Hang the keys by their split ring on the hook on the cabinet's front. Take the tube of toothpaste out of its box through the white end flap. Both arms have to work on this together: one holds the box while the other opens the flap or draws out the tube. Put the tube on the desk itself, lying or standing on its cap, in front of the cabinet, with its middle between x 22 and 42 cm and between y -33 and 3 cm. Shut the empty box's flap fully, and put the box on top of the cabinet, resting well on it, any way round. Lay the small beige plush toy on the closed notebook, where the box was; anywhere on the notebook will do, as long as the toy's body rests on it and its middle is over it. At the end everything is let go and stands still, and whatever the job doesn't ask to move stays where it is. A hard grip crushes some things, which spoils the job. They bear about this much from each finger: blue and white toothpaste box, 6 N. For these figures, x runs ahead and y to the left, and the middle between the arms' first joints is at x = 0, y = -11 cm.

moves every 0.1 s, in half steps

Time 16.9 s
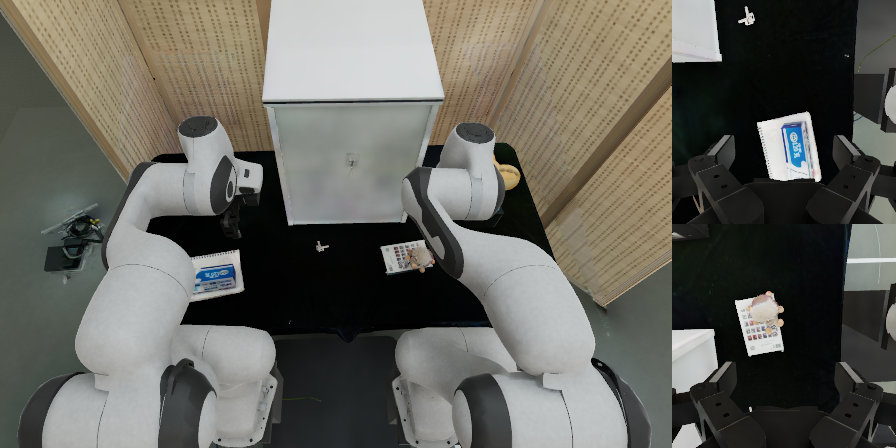C561 R570721375499600500501500400085e572636257 L448718376502600502501502400085e445636257

R477518507501504506460 L478518498497506494460
R453536513504508514460 L454536499495514489460
R432554520504512518460 L433554497492520483460
R439556515502512516460 L441552498492516487460
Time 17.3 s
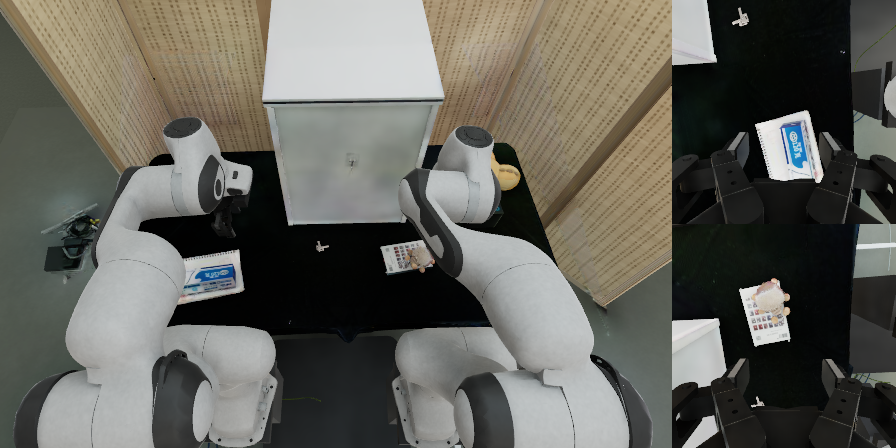C561 R565723377493600503498503400059e573635258 L443721376508600499496499400057e444635259

R435562513500512516462 L437558499492518487460
R429564516500514518471 L436562501492520487460
R422568519500516520480 L428566500492524485462
R437558515500514516489 L438556501493518489472
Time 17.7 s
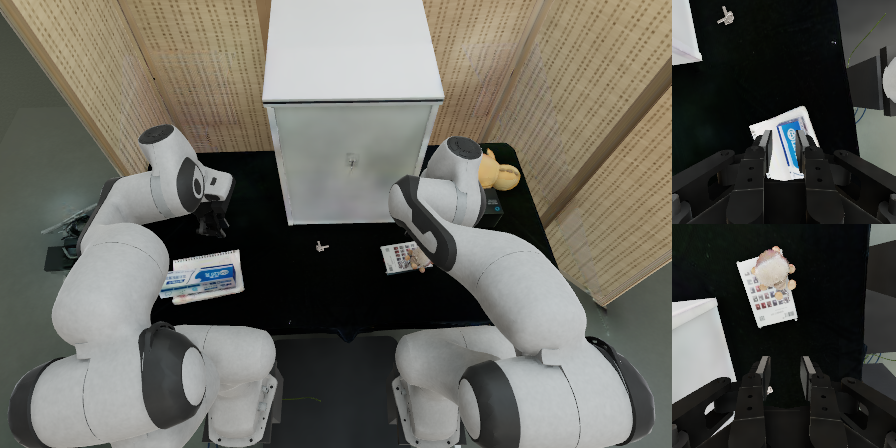C561 R555731380485599506492504400027e574633262 L434729375516599494487497401017e441633265

R435560515500514516500 L436556501493520489482
R432562518500514518500 L432556504493522489492
R424568519502516520500 L424558504492524485500
R439560513500512514500 L434548507493518489500
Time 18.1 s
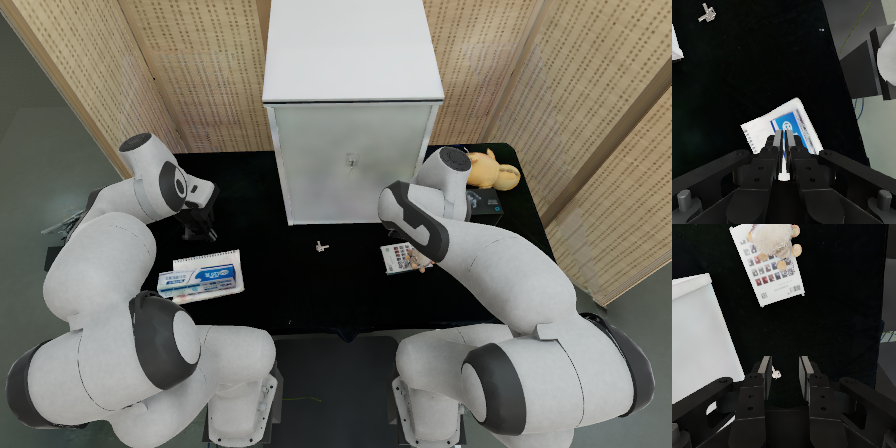C561 R546738383476597509486506401026e575631269 L425736374523597490477495403004e439630273

R439562513500514514500 L434552507493518489500
R433564515500514516500 L433554510492522487496
R426568518500516520500 L429560510490524483514
R441560513500512514500 L443550510492518485500
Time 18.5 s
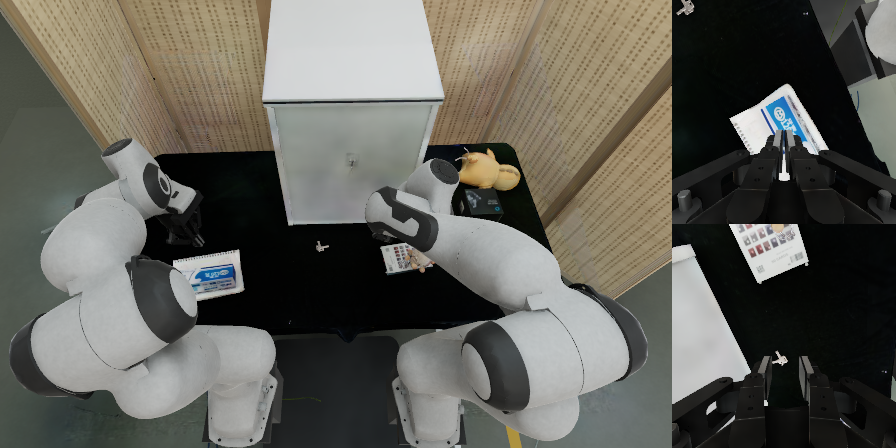C561 R536744385468594513478506403026e575629277 L415743373527595484468494406008e437629284

R443564514500510514500 L443552510490518483500
R442566519502510516500 L443554510490520483491
R434572521502510518500 L434558507488522479486
R450564518501508512500 L448548506488518483490
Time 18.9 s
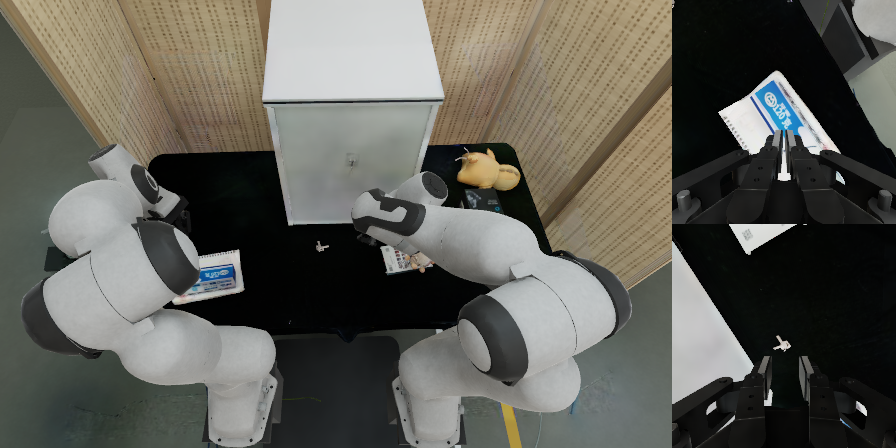C561 R526752387460590517472505404026e574628287 L406750374532592479459494409004e435628298

R448566522501508512500 L444550506488520481500
R443564530502510514500 L440552507488522481500
R434568536504510518500 L432556506488524479500
R447560532503508510500 L442548504488518483496
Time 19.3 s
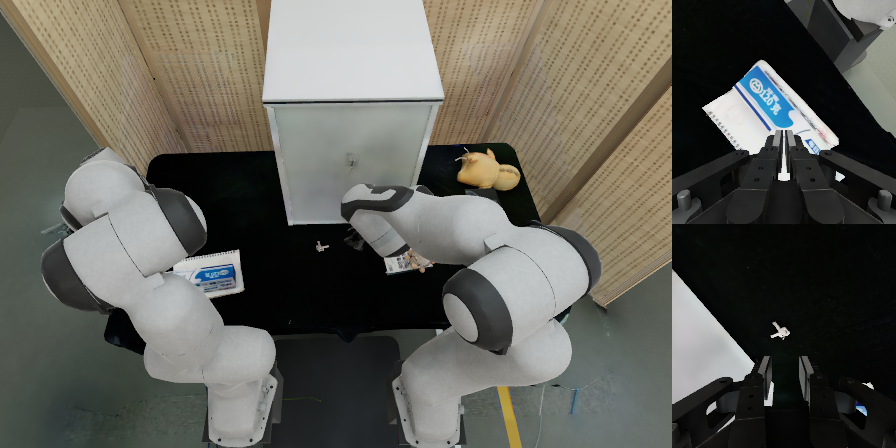C561 R517758389452585520466503406026e569628298 L397757374536589472449493414004e434631314

R447566534503508510500 L438552503488518481514
R442570537503510512500 L436554503488520479500
R434574540506510513500 L428558502487522477500
R447566534503508510500 L442550504490516481491
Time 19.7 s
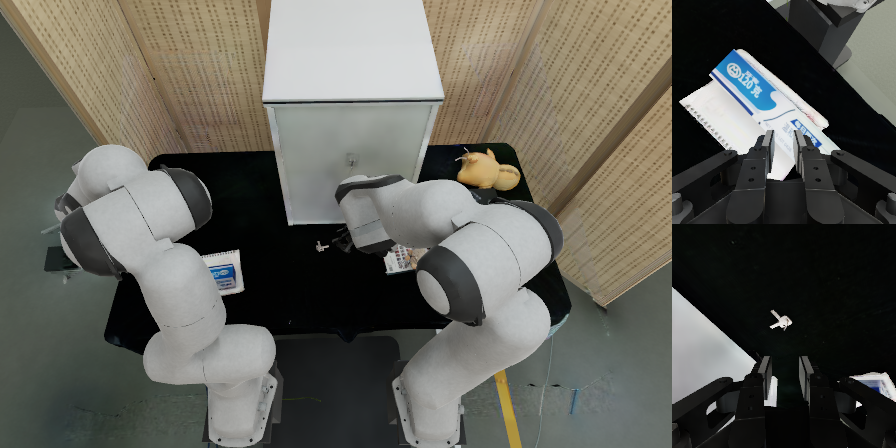C561 R509765392447581525460502408026e561630309 L388764373539585464441493420016e431637329

R439568533503506510500 L440554507490518479486
R431570534504508514500 L440556507489520477489
R425570532504510516500 L436558507489520477500
R439564527503508512500 L447552508490516479500
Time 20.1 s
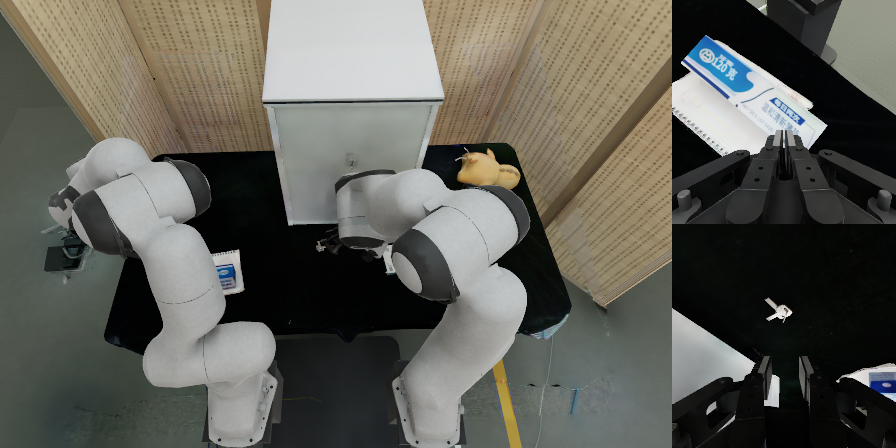C561 R500772395442576530455500411026e554633318 L378771372542580457433495426004e427646341

R460550521503504506500 L453548509492514481500
R477534515 L459542511492514483496
R487522511 L465536510494512483514
R491514509 L469530510494510485500
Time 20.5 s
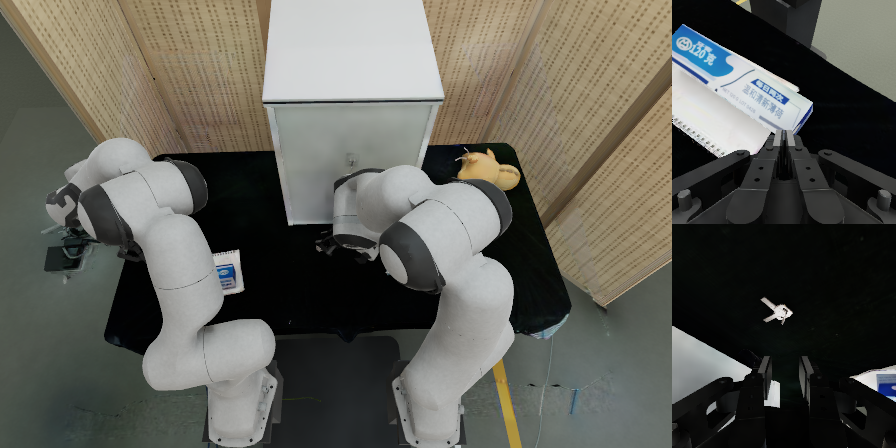C561 R497776397441575531454500411026e550636323 L372776373543576451428496431008e422654348

R493512507 L473526507496508486500
R494512503 L478522504497506488491
R496510502 L482518504497506488486
R498508500 L484516504497506488490
